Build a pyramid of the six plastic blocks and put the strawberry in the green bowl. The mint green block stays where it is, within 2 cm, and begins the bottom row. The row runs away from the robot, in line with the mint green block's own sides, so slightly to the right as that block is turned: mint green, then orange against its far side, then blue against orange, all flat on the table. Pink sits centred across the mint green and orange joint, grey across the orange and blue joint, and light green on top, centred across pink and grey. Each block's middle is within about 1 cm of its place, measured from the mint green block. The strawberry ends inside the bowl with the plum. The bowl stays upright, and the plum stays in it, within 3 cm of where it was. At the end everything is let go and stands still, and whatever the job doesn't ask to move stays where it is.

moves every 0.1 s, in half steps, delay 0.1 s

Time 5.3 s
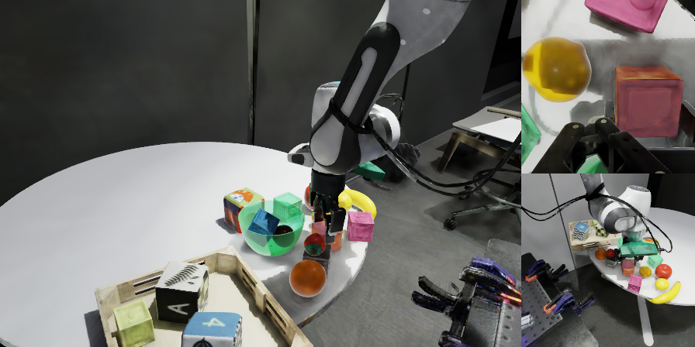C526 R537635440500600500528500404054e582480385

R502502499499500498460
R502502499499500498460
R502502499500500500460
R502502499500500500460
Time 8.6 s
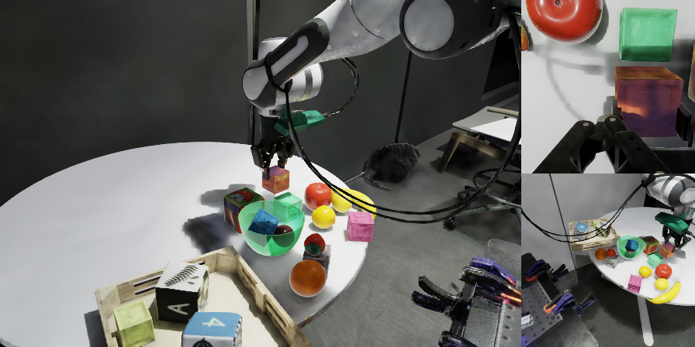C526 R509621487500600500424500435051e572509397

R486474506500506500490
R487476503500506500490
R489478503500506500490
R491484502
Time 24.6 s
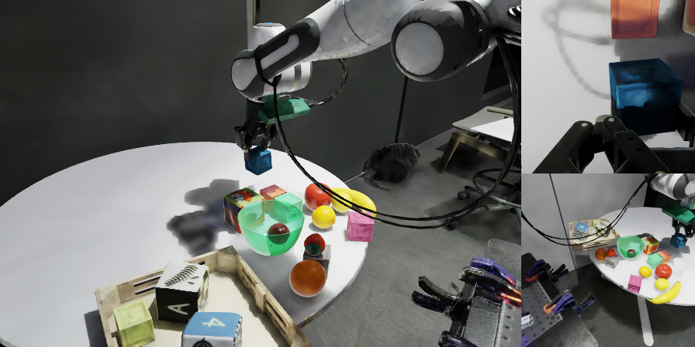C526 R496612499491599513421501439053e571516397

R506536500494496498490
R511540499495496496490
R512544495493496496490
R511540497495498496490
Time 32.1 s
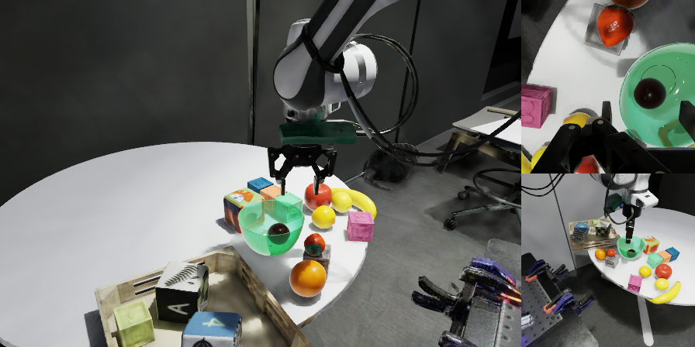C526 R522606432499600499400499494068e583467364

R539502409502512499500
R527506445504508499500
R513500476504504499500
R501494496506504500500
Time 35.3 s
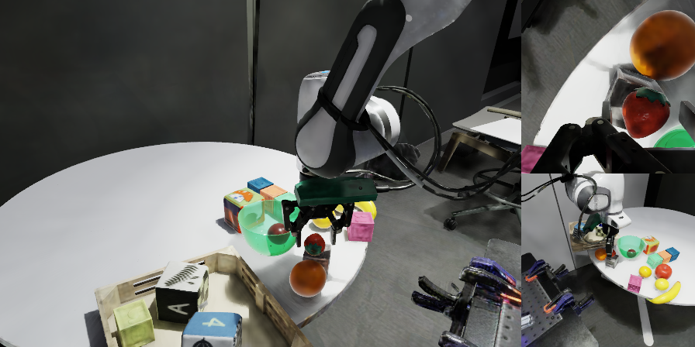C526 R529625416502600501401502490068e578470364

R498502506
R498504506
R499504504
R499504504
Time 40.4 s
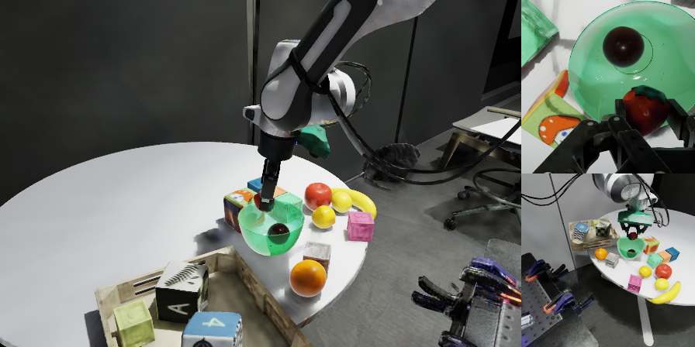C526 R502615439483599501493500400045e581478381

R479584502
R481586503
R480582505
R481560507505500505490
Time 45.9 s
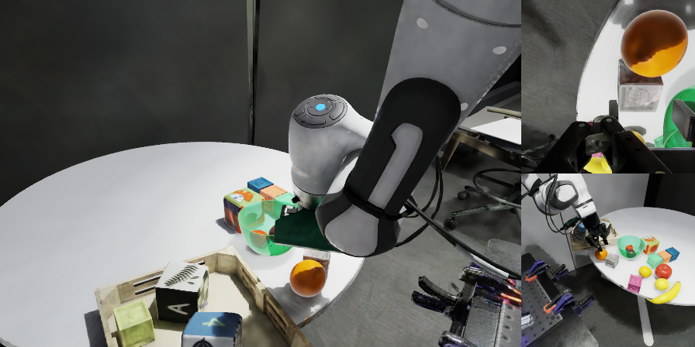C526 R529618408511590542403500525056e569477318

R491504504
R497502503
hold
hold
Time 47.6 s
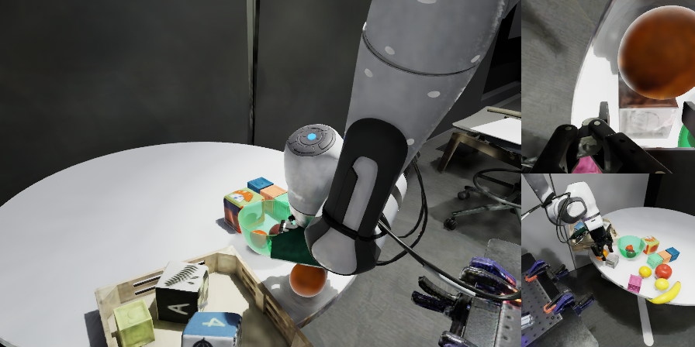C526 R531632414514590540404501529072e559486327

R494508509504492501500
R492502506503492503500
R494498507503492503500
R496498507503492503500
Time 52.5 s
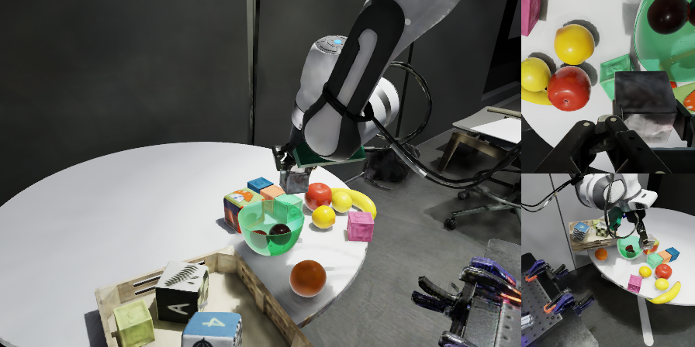C526 R519604455486590541404499471050e576472362

R430520665503440497490
R434538687503440497490
R448568662502456494490
R453594628499470496490
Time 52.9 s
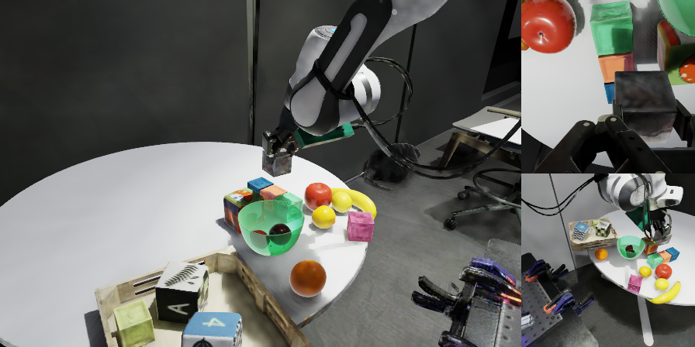C526 R510602479473589537418499443050e582478382

R462600577497484495490
R471594540495490495490
R482572520495494495490
R492550514497496495490
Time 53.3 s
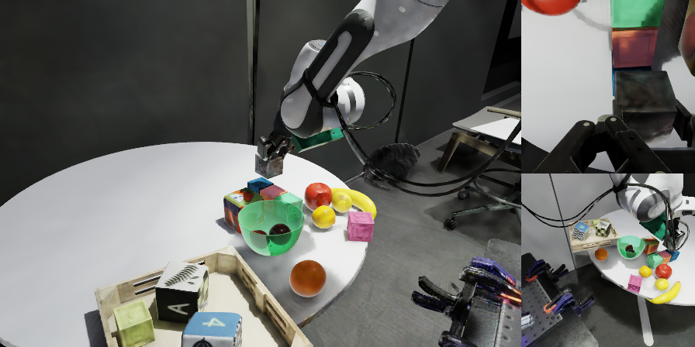C526 R506610486471589536421499439050e582487392

R498534514497496495490
R503528513
R505528512
R508532510497498495490
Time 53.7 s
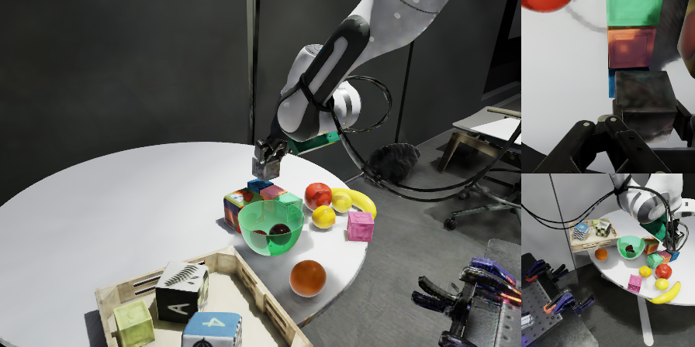C526 R505612487471589536422499438050e581490393

R508530510
R504522507
R499512504
R496502501
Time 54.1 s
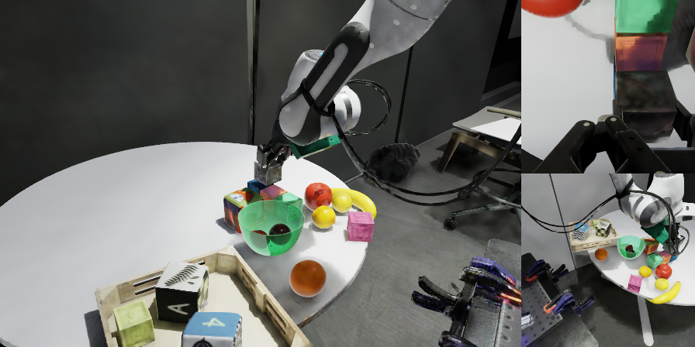C526 R506616488472590534422500437050e581492395

R496496499
R499494498
R501496496
R503498497
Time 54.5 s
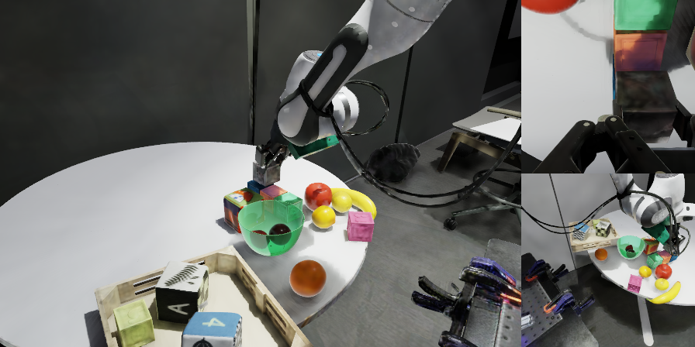C526 R505616488472590534422500437050e581493395

R503498497
R503498497
R503498497
R503498497
R503498497
R504504495
R505510495501502496490
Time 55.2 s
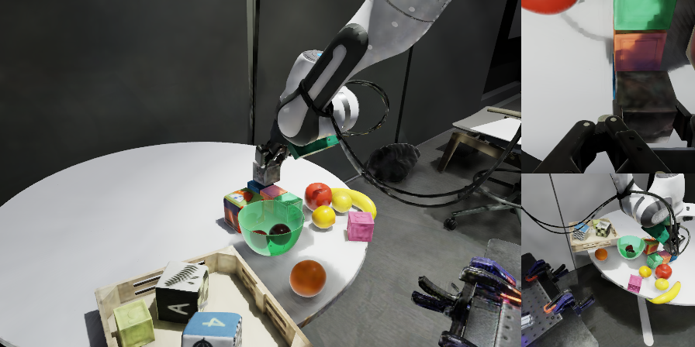C526 R505616488472590534422500437050e581493395

R506518493
R506524493
R505524495
R504524499
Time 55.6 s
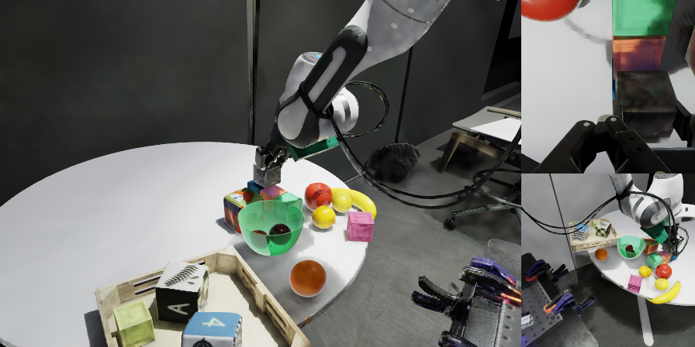C526 R506617487473590534422500438050e580493395

R506516502
R503512505
R501506504
R501506504
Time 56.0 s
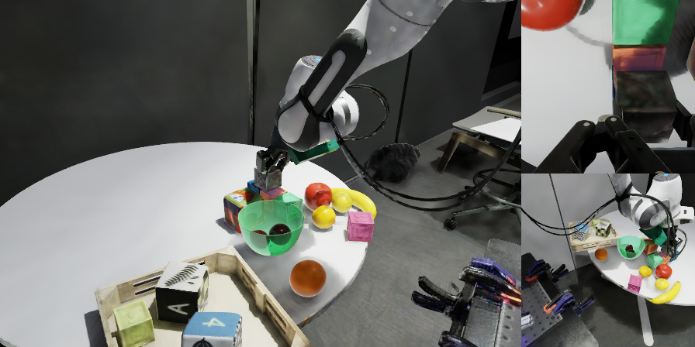C526 R506619487474591533422500438050e580494395

R501506504
R501506504
R499504504
R497502503
R497502503
hold
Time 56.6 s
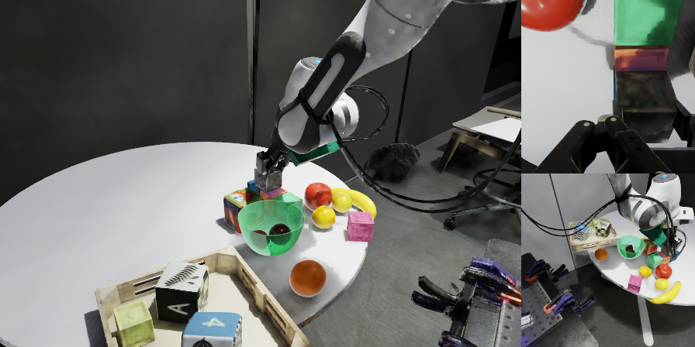C526 R506620487474590535422501438050e579494395

hold
hold
hold
hold
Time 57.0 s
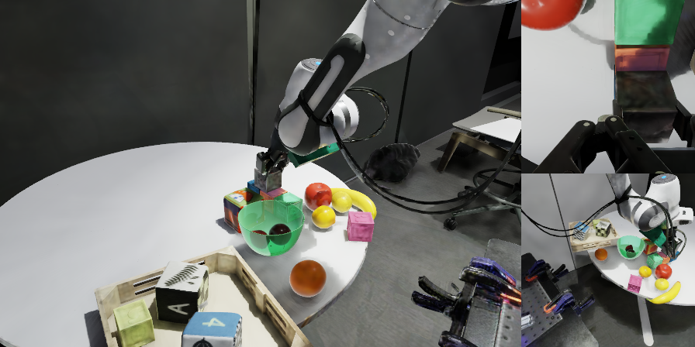C526 R506620487474590535422502438050e579494395

hold
R500498500502500501516
R500498500502500501516
R500500500500500500516
R502502499500500500509
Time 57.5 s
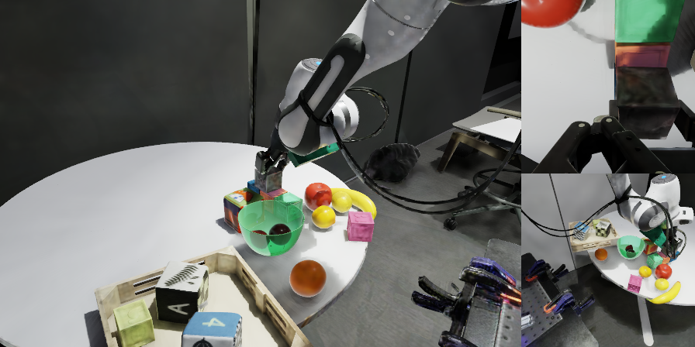C526 R506620488474590536422502438061e579494395

R507490489
R514478481
R520446472
R526416464
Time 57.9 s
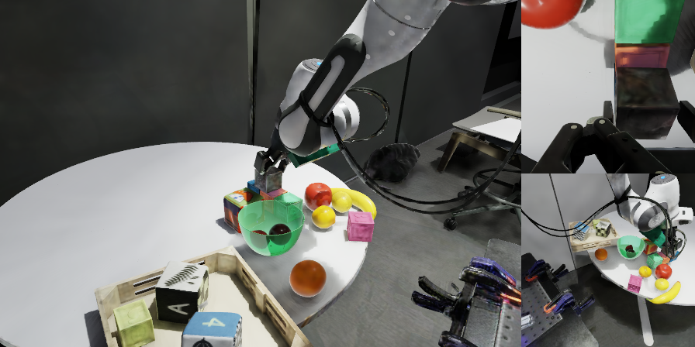C526 R507619487473589536422502438066e580492394

R541408457497502497500
R554412453495506496500
R594438428481524493500
R625462408468542489500
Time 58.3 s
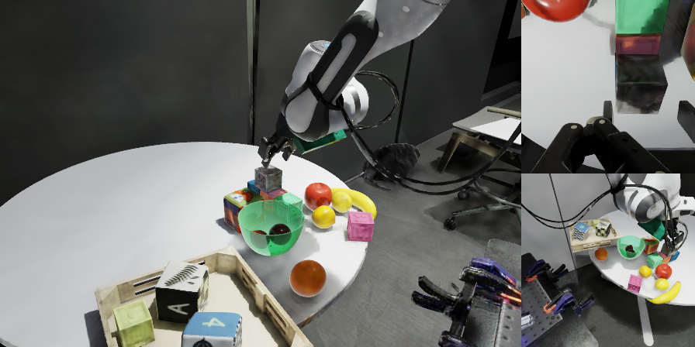C526 R510608484473589537420501440066e583484390

R651478388458556487500
R658482377454564487500
R660482369453566489500
R659484367453568491500
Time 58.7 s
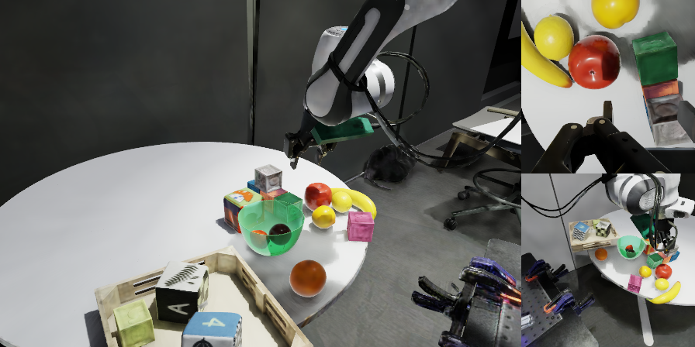C526 R534607471490596524405498468066e589473381

R649494373455566492500
R639504378456564492500
R609522397466548495500
R579538416475534499500
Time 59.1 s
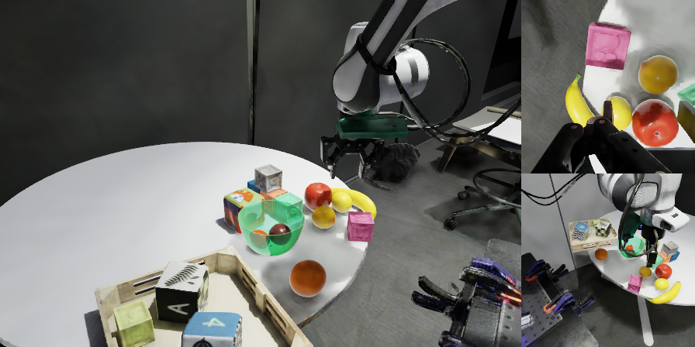C526 R554608458500600509400500496066e594466376

R546540438483518502500
R522534456489510503500
R504518476495504505500
R494510490496502505500
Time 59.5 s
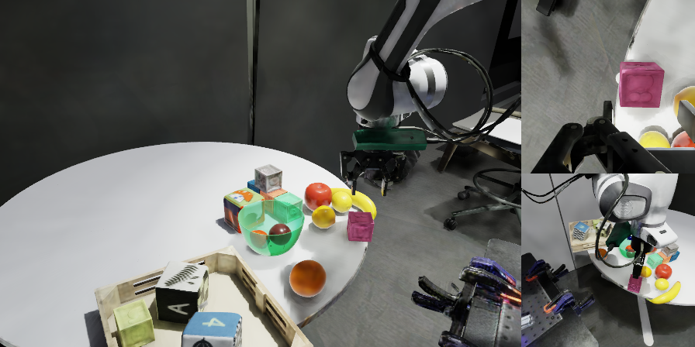C526 R563614449502600501400502507066e596465376

R491504495
R488502497
R488500497
R488500497
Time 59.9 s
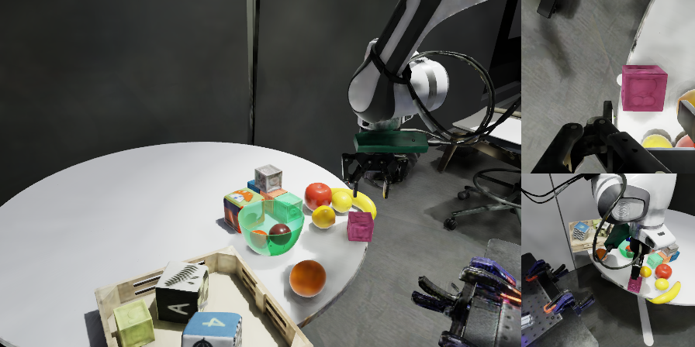C526 R563615449502600501400502508066e596465376

R490500499
R494500500
R497500503
hold
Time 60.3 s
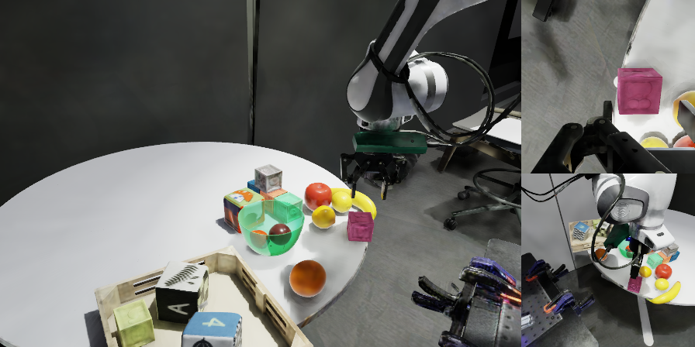C526 R562615448500600500400500508066e596465376

hold
hold
hold
hold
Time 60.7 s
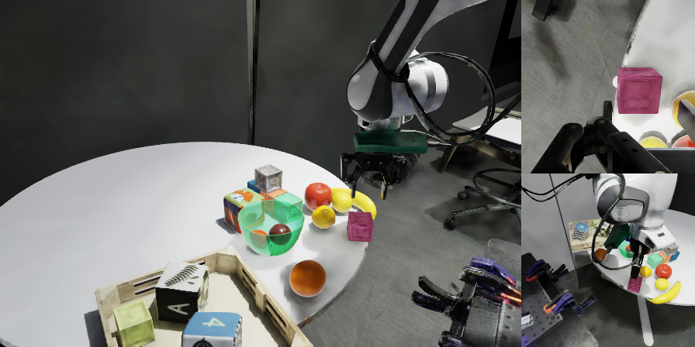C526 R562615448500600500400500508066e596465376

hold
hold
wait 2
R494514507500502500511
R489526516500502500511
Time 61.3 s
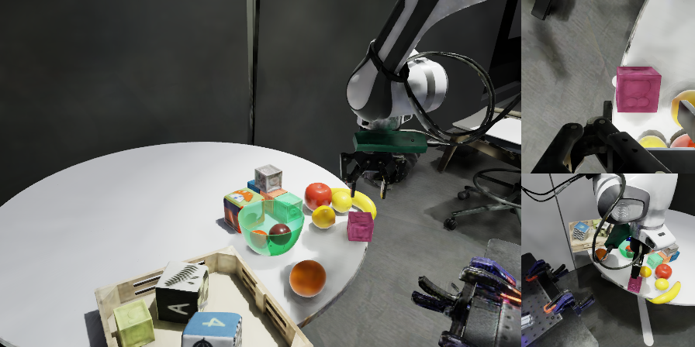C526 R562615449500600500400500508068e596466377

R486560519501504498508
R488592522501506498500
R491604516
R497604510
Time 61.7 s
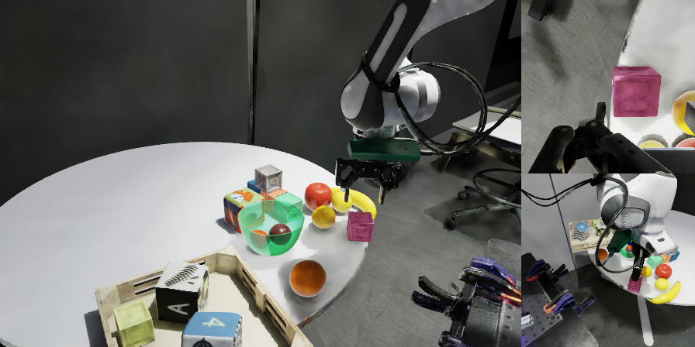C526 R560624450500600499401500510077e592471381

R500580506
R501556502
R499528504
R498508506
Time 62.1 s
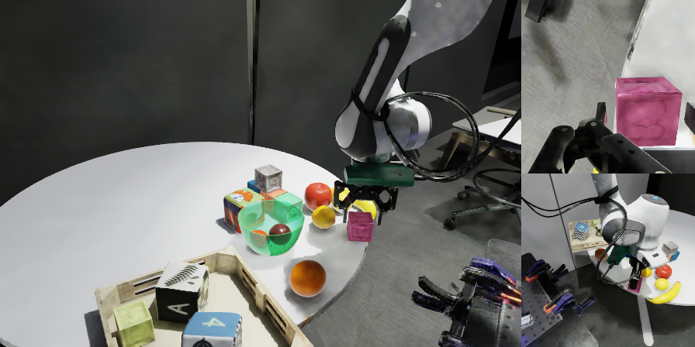C526 R561635450501600499401501511077e588478387

R498498506
R498496506
R499496504
hold
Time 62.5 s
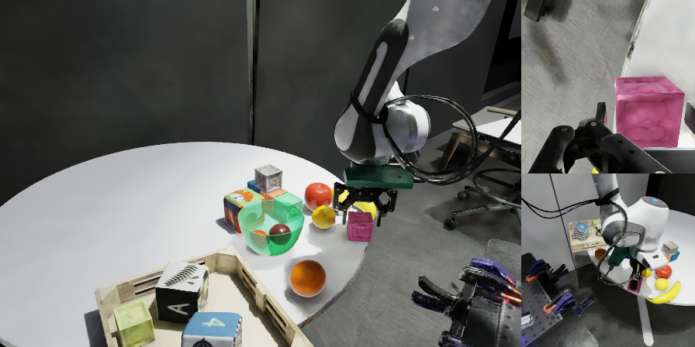C526 R561636450501600500401501511077e587479388

hold
hold
hold
hold
R501498498500500500460
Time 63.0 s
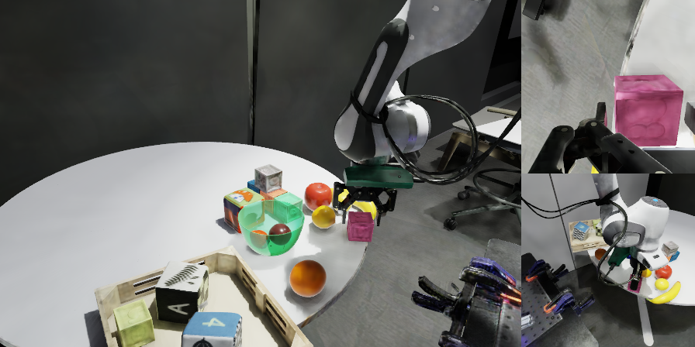C526 R560635451500600500401501511077e588479388

R501498498500500500460
R501498498500500500460
R501498498500500500460
R501498498500500500460
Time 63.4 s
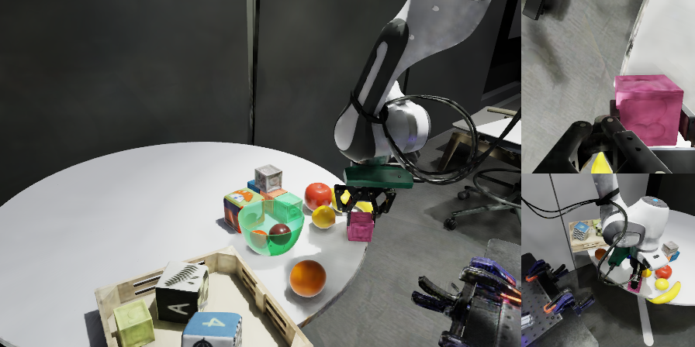C526 R560635451500600500401500511054e588479388

R501498496500500500460
R501500496500500500460
R501500496500500500460
hold
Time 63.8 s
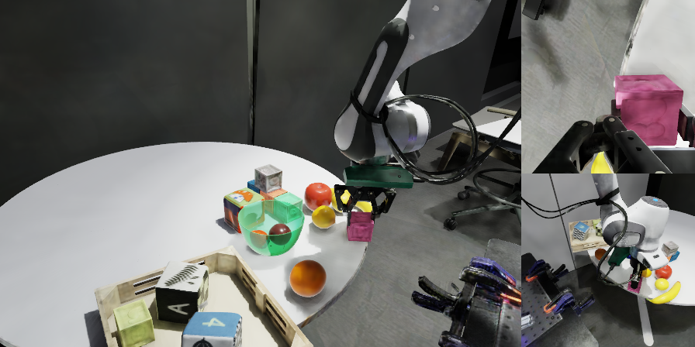C526 R560635451500600500401500511052e588478388

hold
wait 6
R504484493
R507470489
R509424488
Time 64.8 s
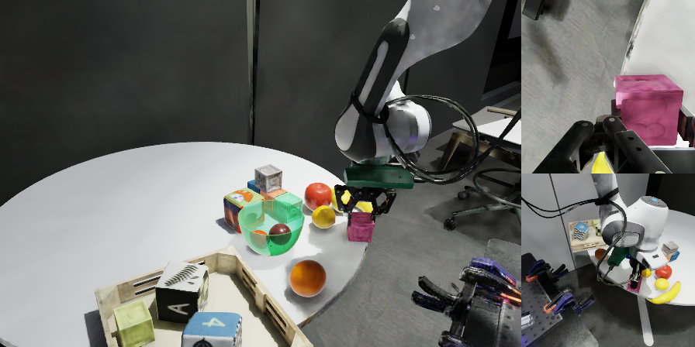C526 R561635450500600500401500511052e588477387

R509382490
R501340498498482499490
R496314501499464498490
R456330525499446498490
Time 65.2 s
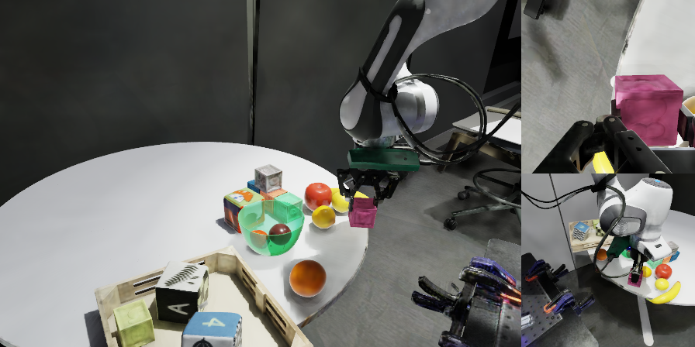C526 R560621450498600500400498507052e593470381

R423358547499436496490
R382412574500430494490
R353458597500426492490
R340496608501424490490
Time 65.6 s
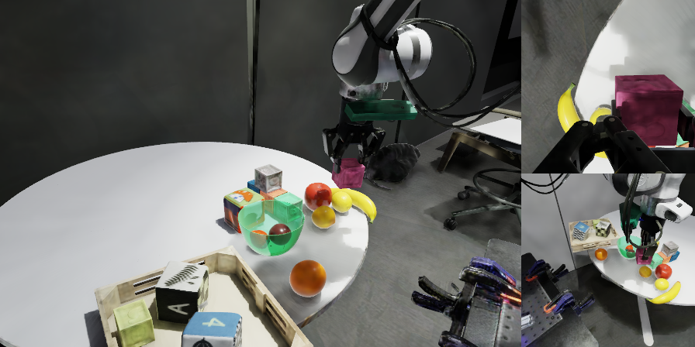C526 R545598456496600500404496471052e597465375

R337522617501424490490
R359540613501440490490
R380546606501458490490
R423548585501476490490
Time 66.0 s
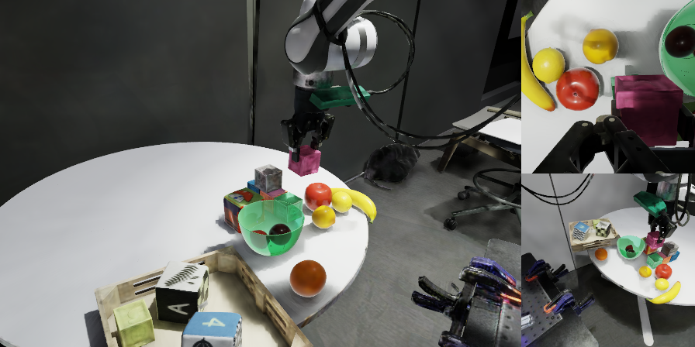C526 R524598465495600500417496444052e589473382

R453544566501488490490
R481532549501494490490
R494520536501496490490
R501508527501498490490
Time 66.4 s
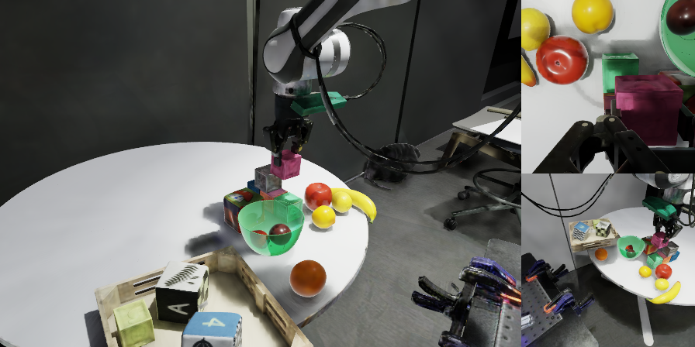C526 R516604472496600499421496438052e583483388

R504504524501498490490
R507502521500498492490
R507504521502498492490
R504504518502500492490
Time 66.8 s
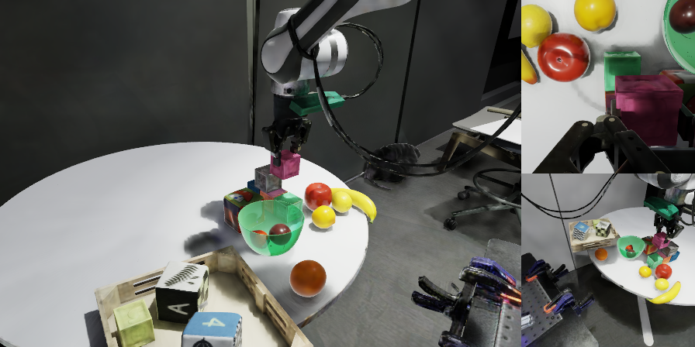C526 R516604473498600499422498437052e582485389

R501504513
R498502508
R497500503
hold
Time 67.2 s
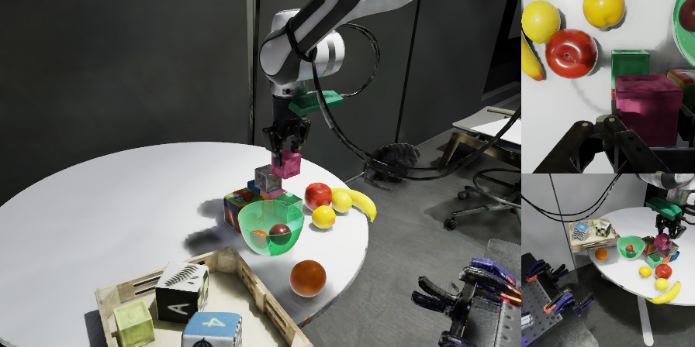C526 R516605475500600500422500437052e581486390

hold
R499498496
R501498496
R501498496
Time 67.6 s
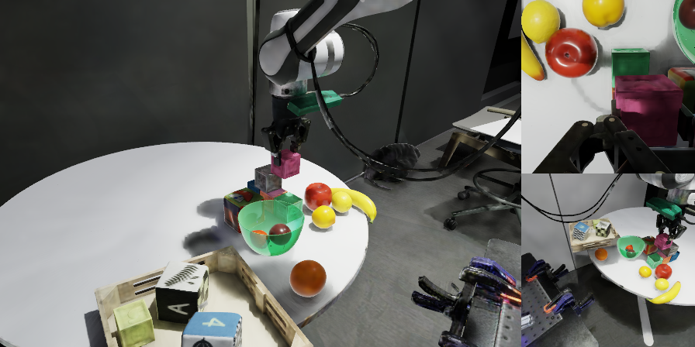C526 R516605475500600500422500438052e581487390

R501498496
R501498496
R501498496
R503498497
R503498497
R504498499
R504498499
R505516497
R505534497498500499490
R504560499
R501582502
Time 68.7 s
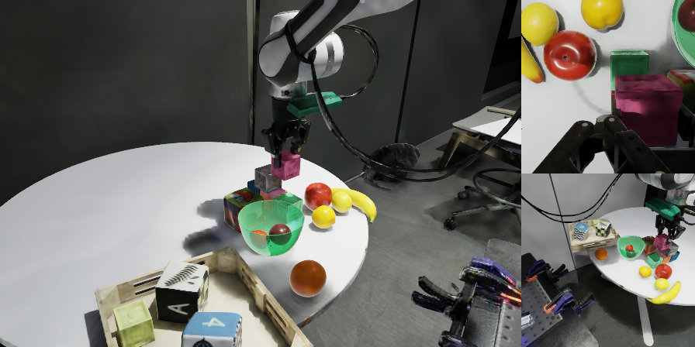C526 R516606474501600499422500438052e581487391

R496586507
R491582512
R485562519
R479542523
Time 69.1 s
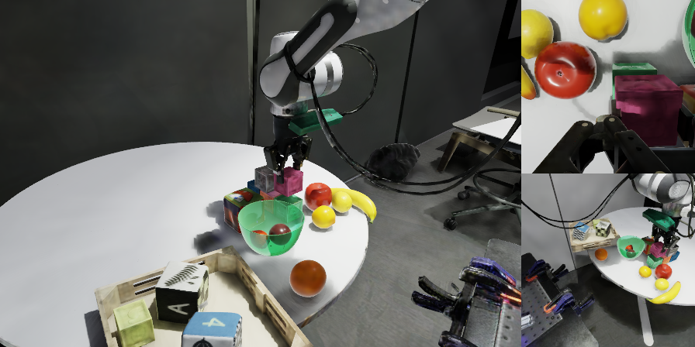C526 R518617473503600497422501438052e579491393

R476524529
R473516532
R473514532
R475514531
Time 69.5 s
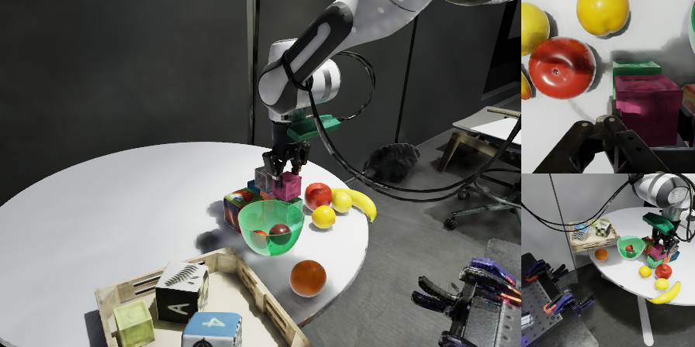C526 R517620474503600498422501438052e578494394

R479514525
R482514522
R485514519
R488512515
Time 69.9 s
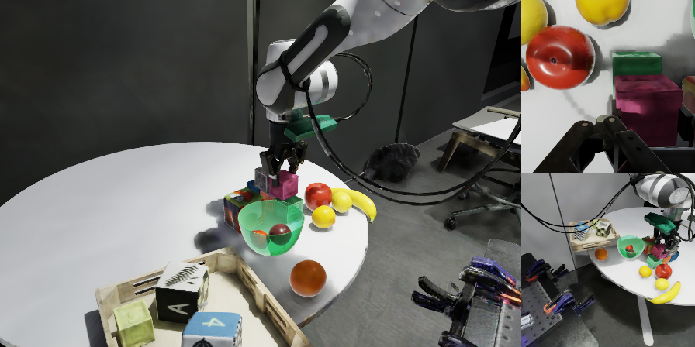C526 R515620476502600499422501438052e577496394

R488512513
R491510512
R491510512
R493510511
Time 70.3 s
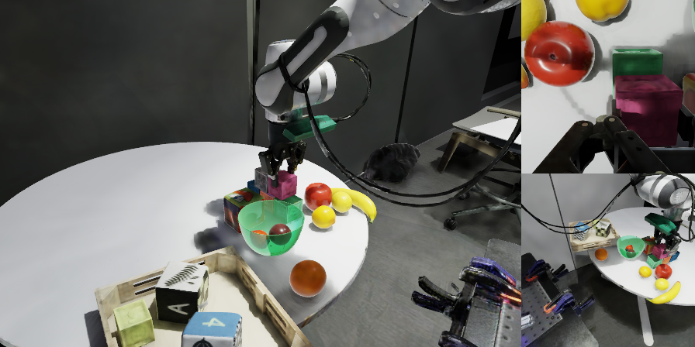C526 R514621477502600499422501437052e577497395

R494508507
R495504503
R496500499
R497498497
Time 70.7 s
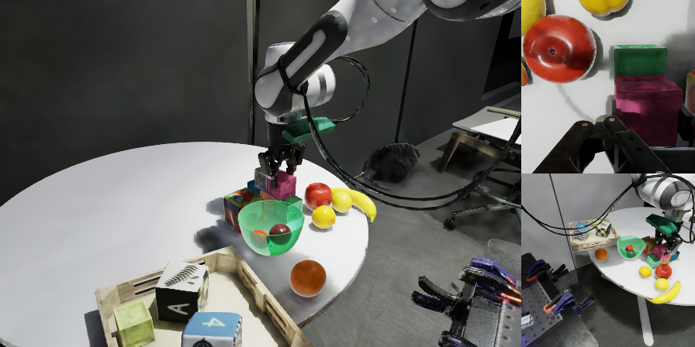C526 R514622478501600499422501438052e577499396

R497500497
R499500496
hold
hold
R499498498498500499516
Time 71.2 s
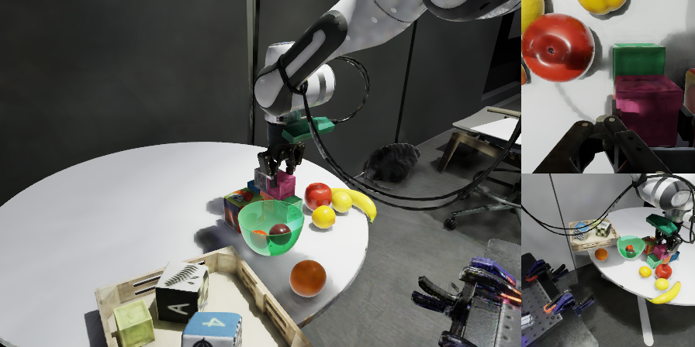C526 R514622478501600499422500438052e577499396

R501498498498500499516
R501500498500500500516
R500500500500500500509
R504486499
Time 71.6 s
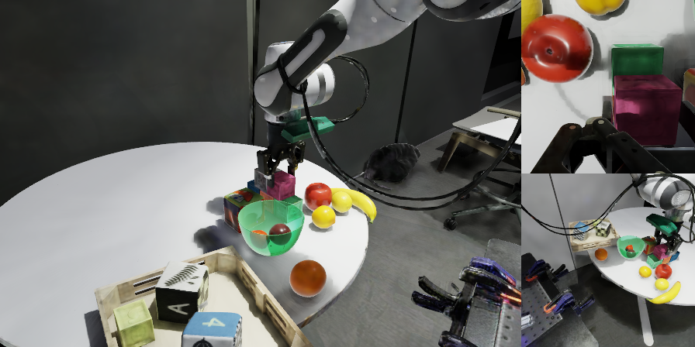C526 R514622478501600499421500438068e577499396

R511470499
R509436498
R509404496
R493400473501496498500
